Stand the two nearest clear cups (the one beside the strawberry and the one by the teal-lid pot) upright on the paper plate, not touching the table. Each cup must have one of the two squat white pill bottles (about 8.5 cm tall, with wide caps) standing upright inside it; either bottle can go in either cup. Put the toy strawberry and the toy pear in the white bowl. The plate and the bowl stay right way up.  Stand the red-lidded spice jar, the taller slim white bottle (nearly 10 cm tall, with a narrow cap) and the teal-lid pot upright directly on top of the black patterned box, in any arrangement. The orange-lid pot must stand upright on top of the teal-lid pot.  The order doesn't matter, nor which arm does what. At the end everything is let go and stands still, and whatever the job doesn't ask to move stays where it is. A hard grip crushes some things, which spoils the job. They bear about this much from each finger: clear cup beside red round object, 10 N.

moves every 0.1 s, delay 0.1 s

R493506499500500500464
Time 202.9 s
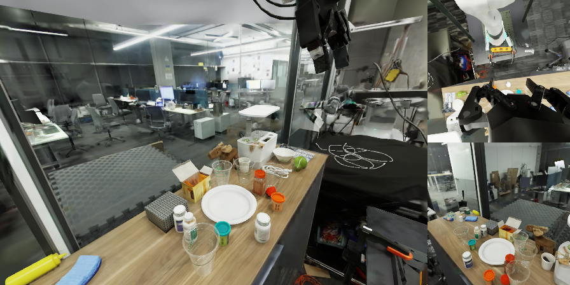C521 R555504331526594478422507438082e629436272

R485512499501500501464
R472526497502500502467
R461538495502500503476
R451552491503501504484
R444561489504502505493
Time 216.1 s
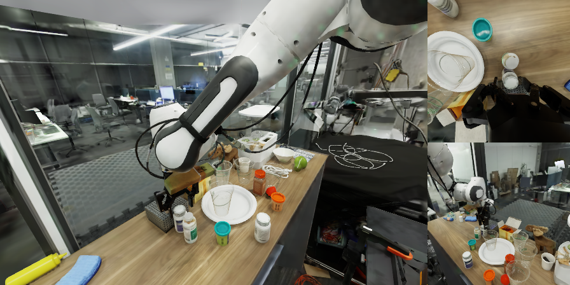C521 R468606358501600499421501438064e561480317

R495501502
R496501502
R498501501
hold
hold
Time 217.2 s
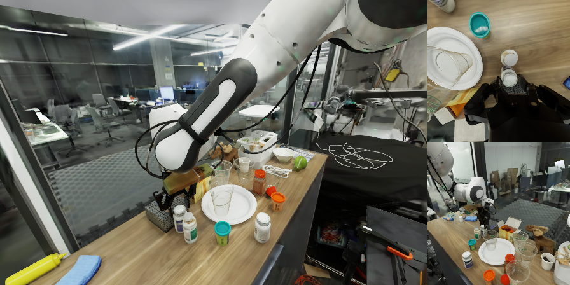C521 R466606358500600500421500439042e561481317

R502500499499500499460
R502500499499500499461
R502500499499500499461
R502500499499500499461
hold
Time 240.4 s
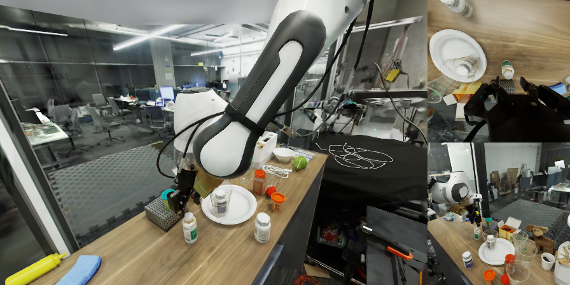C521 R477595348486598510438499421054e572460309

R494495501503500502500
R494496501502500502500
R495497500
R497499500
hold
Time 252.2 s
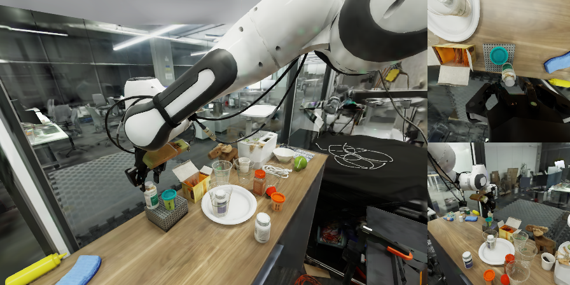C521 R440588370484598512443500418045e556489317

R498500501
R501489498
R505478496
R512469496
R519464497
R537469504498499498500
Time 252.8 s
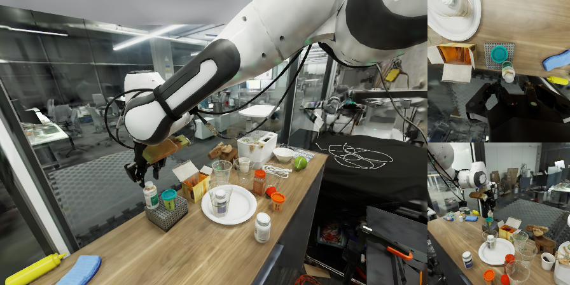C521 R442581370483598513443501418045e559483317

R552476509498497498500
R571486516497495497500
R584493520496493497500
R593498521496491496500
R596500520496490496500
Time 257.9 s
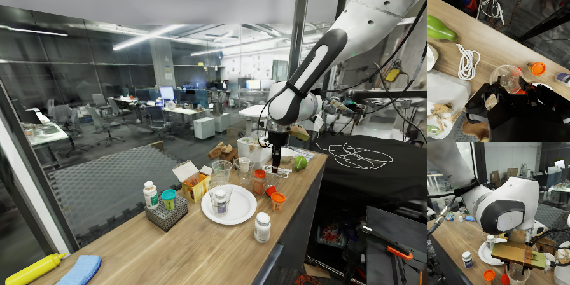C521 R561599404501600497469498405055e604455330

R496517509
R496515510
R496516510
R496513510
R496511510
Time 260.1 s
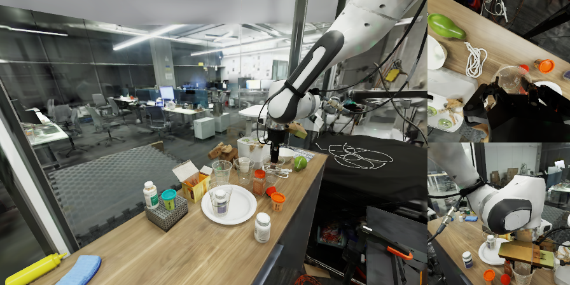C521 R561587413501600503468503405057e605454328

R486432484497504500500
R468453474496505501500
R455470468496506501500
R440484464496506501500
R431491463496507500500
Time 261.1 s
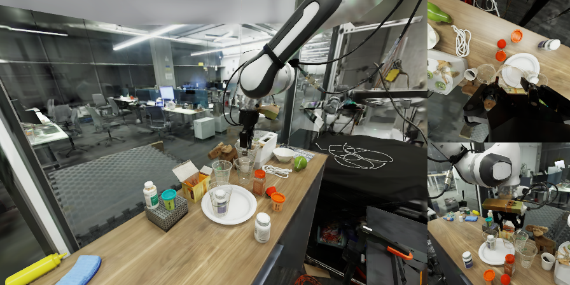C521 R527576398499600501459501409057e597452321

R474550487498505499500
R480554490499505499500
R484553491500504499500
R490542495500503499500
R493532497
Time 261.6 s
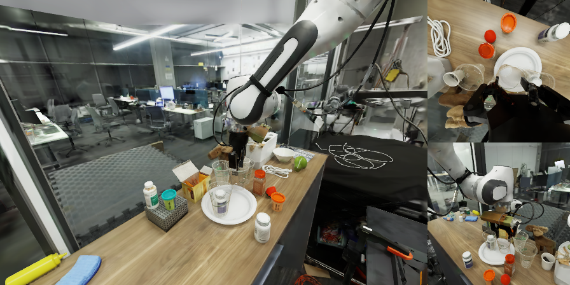C521 R519597393500600499455499411057e589461328

R495520499
R497512500
R498507500
R498504500
hold
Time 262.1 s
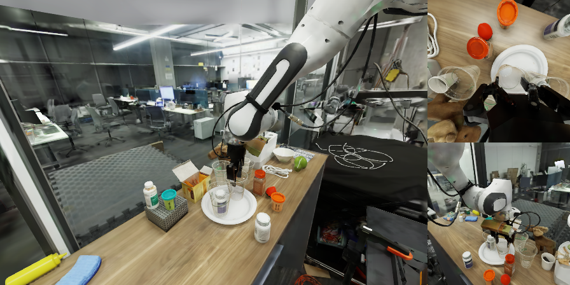C521 R518604393500600499455499411057e586465330

R499498500
R500497500
R501497500
R501497500
R501497500
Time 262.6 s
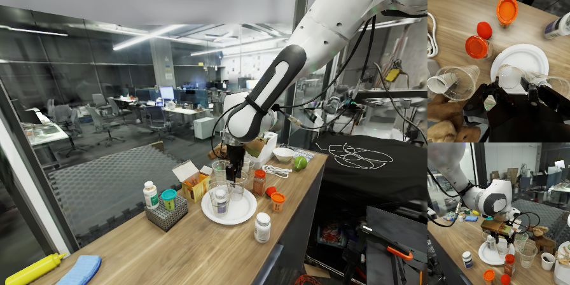C521 R518604393500600499454500411057e586466331

R501497500500501500491
R501497499500501500491
R501497499500500500493
R501498499
R501498499
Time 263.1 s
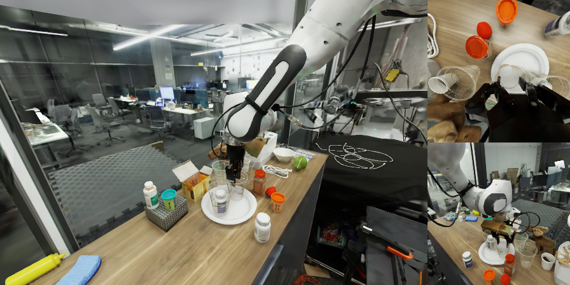C521 R517604393500600500453500411048e586465330

R500500500
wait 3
R501490499
R502479498
R502464497500500500516
R504453494499500499516
R508454482498500499513
R511459469498500499505
R518475449
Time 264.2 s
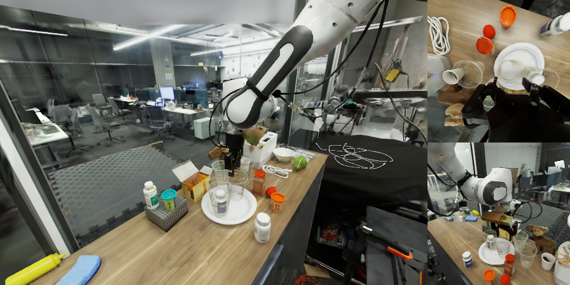C521 R517590394500600502454502411064e589459325

R524489432497501500500
R529501418497501500500
R532508410
R532511412498502502500
R532512416499502502500
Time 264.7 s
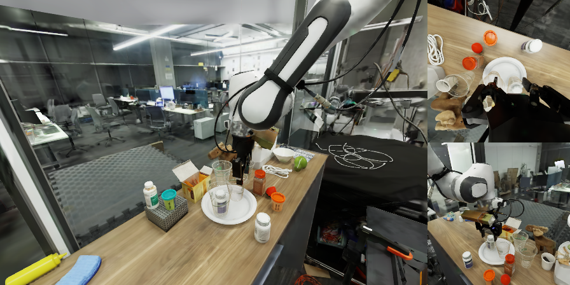C521 R524590369502600501455501411064e593450315

R529512429499502502500
R526512440
R519512457
R514513470
R509508482
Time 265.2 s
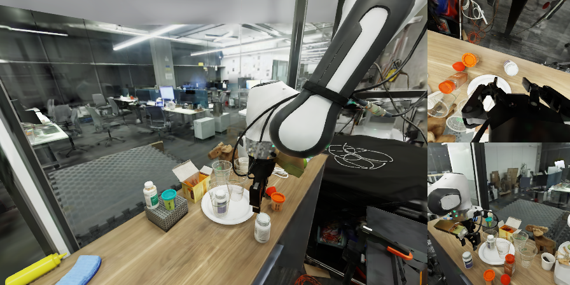C521 R531597348501600500454500411064e595445308

R505504491
R503501496
R502499497
R502499497
R502499497
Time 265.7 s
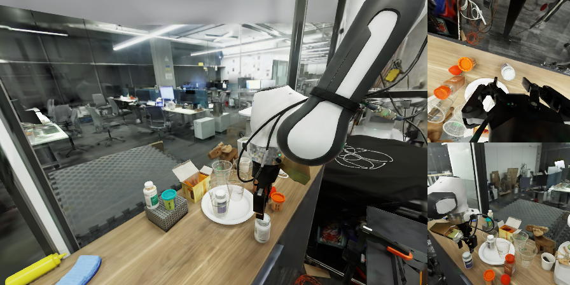C521 R532598347501600500454500411064e595445307

R502499497
R502499498
R501498499
hold
hold
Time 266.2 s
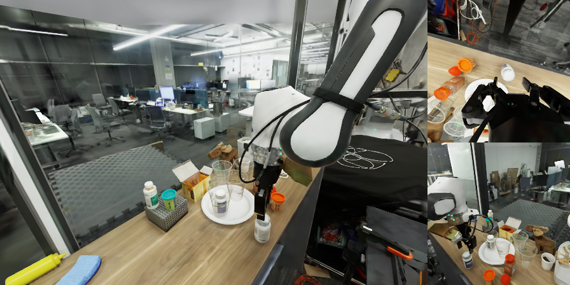C521 R532598346500600500454500411064e596445307

hold
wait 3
R499509499
R499517499
R499523499
R499528500
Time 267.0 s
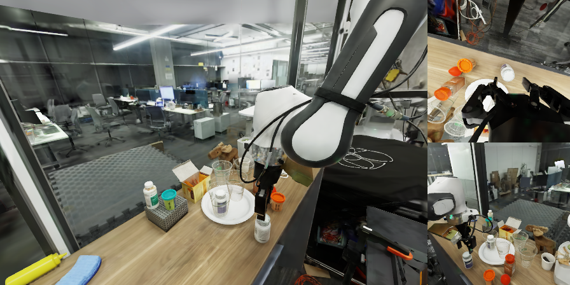C521 R533599346500600500453500412064e595446308

R499527502
R498524503
R497517504
R496512505
R495508506
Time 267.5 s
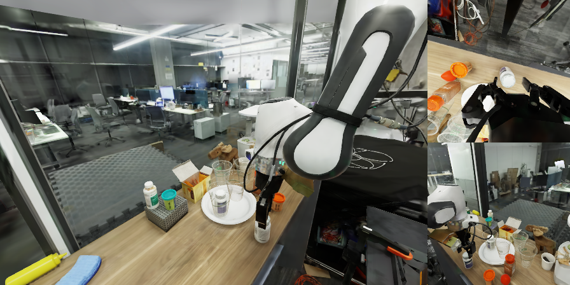C521 R533605345499600498452498412064e592448311

R495506506
R495506506
R495506506
R496506505
R497506503
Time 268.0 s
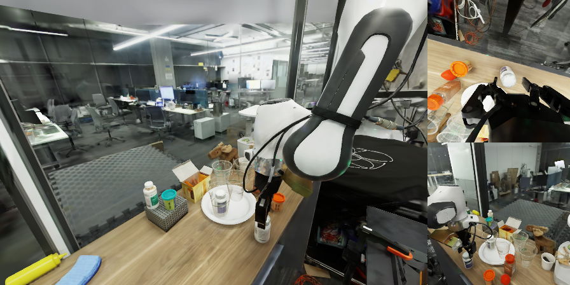C521 R533605346500600500453500412064e592449311

R498504502
R499502501
hold
hold
R501498500
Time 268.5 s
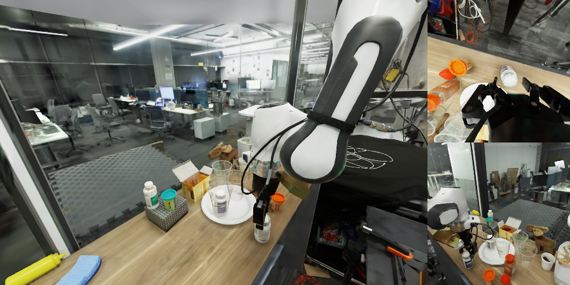C521 R532606346500600500453500411064e590450312

R501498499
R501498499
R501498499
R501498499
R501498499
R501498499
R501498499
R501498499
R501498499
R501498499
R502499499
R502499499
R502500499
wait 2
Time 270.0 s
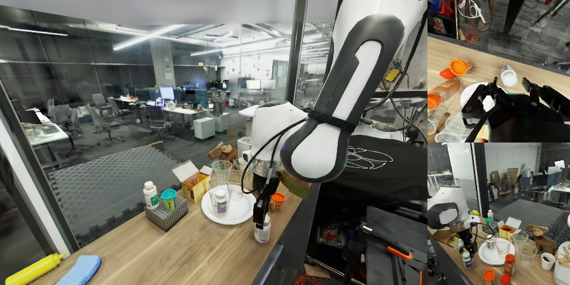C521 R532606346500600500453500411064e590450312

hold
hold
hold
R500500500500500500460
R500500500500500500460
R500500500500500500460
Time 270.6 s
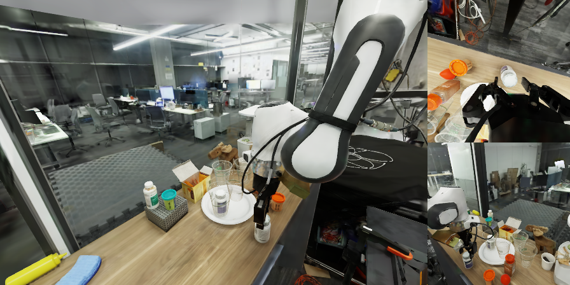C521 R532606346500600500453500411049e591449312

R500500500500500500460
R500500500500500500460
R500500500500500500460
R500500500500500500460
R500500500500500500460
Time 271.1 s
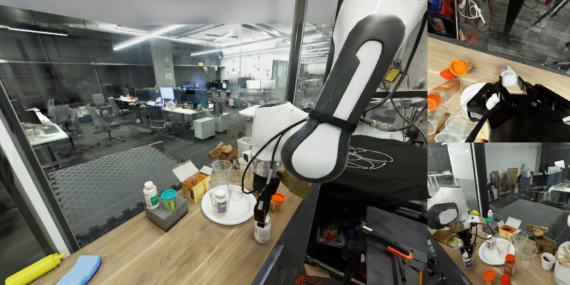C521 R532606346500600500453500411040e591449311

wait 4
R501490499
R502481498
R501462501
R501446505
R497438515
R494435523
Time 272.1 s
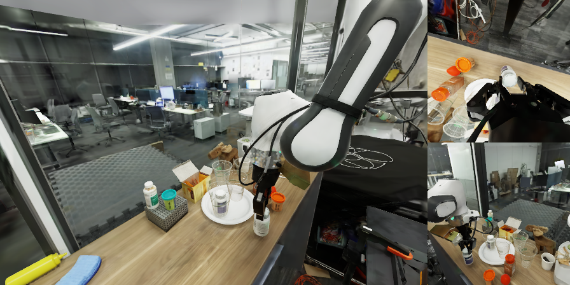C521 R531593349500600501452501412040e597445306

R488444535
R482454544
R475463558497498500490
R471469569496498500490
R470475573495498500490
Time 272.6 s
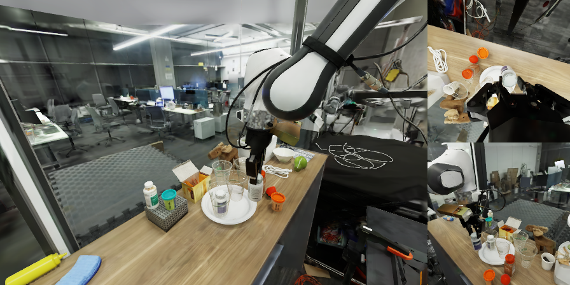C521 R527573368500600504452504412040e601442304

R470482573495498500490
R472497564495498500490
R474510555495498500490
R478532541495497500490
R482548532495497500490
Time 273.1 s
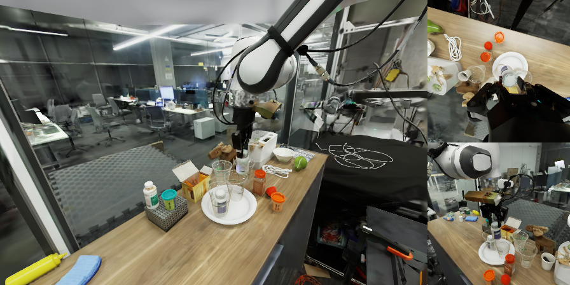C521 R521569387500600504451503413040e597447313

R486561521495497500490
R488568515497497500490
R489565512498497501490
R490560510499497501490
R491549510
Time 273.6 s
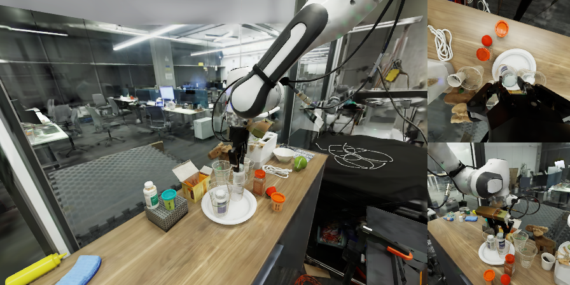C521 R520590390500600499451500413040e591456323

R491540510
R492531509
R492526509
R492521508
R493519508
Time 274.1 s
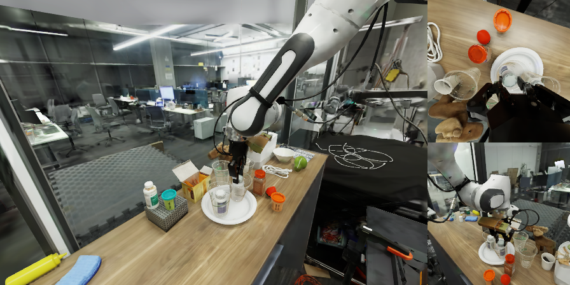C521 R519600391500600499452499413040e588462328

R493515507
R494512507
R494510507
R494509507
R494509507
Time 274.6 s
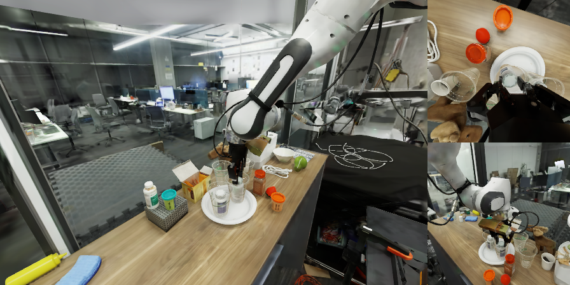C521 R519602391500600499452499412040e587463329

R495509506
R496507504
R498504502
hold
hold
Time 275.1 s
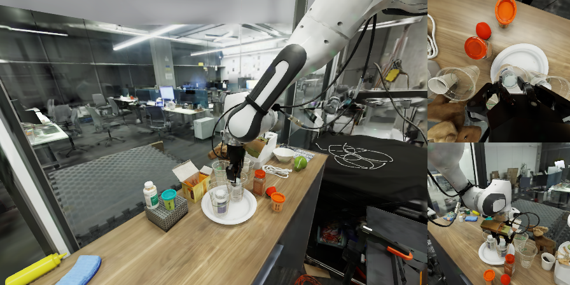C521 R517604393500600500453500412040e585465330

hold
hold
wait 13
R501500499500500500514
R501500499500500500507
R501500499500500500507
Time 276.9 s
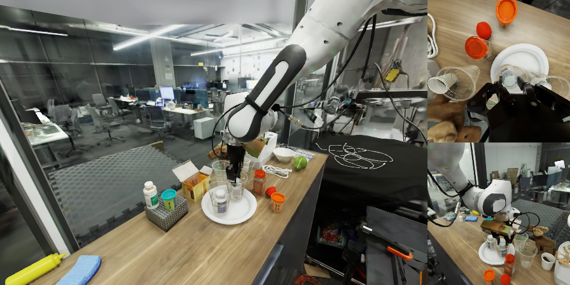C521 R518604393500600500453500411045e585465330

hold
R498498501
R498497501
R498497501
R498497501
R498497501
R499497501
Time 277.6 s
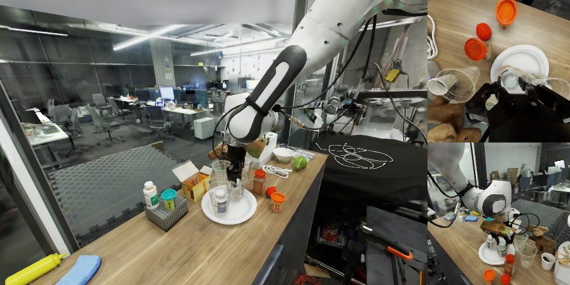C521 R518604392500600500453500412047e585465330

R499498500
R500487499
R502476497
R503459497500500500521
R506447496500500501521
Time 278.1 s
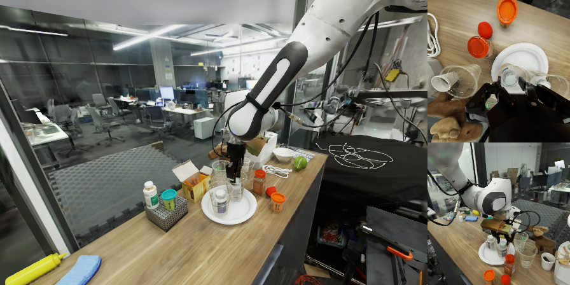C521 R517600394499600502453501411049e587462328

R518450497500500502519
R530459499500500504510
R549479503501500508500
R562496507502500511500
R565509509504501511500
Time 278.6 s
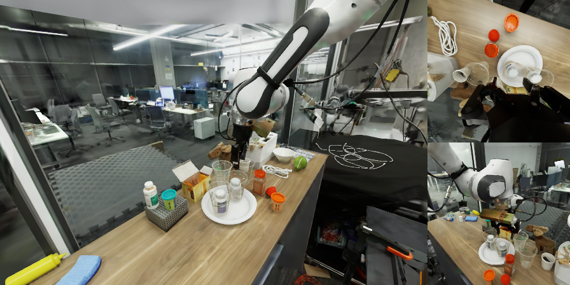C521 R526585398491599505454501411068e595454324

R562515508504501510500
R544517502503500508500
R526518497501500506500
R510512495500500504500
R500506495
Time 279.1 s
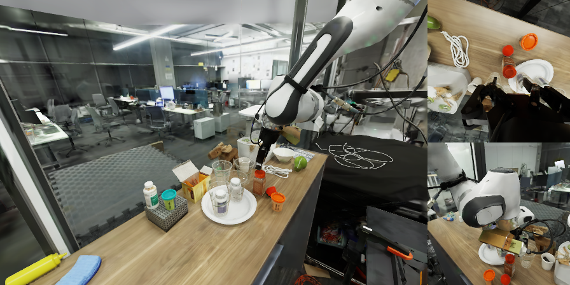C521 R545592401483598510453501412068e604452325

R495503496
R495502497
R496502498
R498502499
R498502499
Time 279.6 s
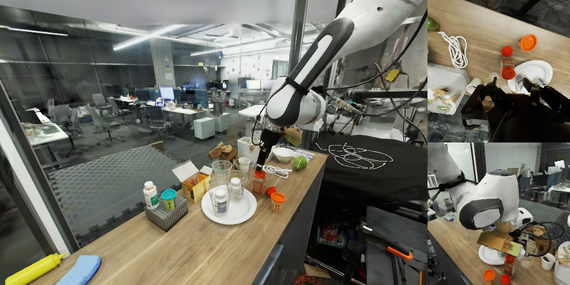C521 R544592400482598509453500412068e605452325

R499502500
R499502500
R499502500
R499502501
hold
hold
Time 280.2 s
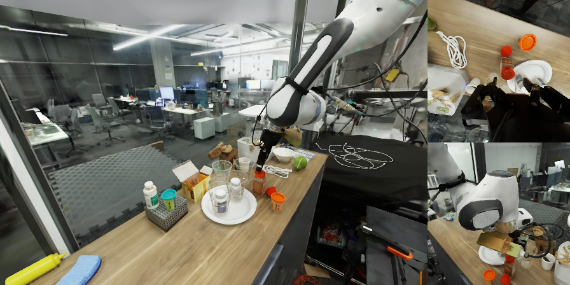C521 R544592400481598509453499412068e605452325

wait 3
R499508501
R499517501
R499523501
R500526502
R500523503
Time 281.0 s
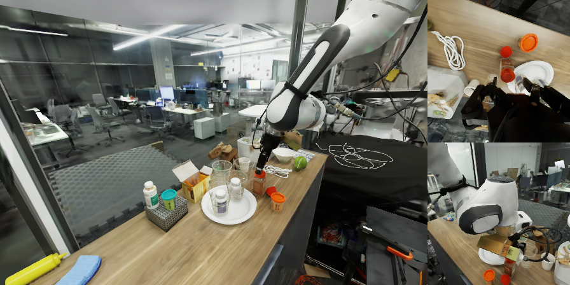C521 R543598399481598509453499412068e604454328

R500518504
R500510505
R500505505
R500501505
R500500505
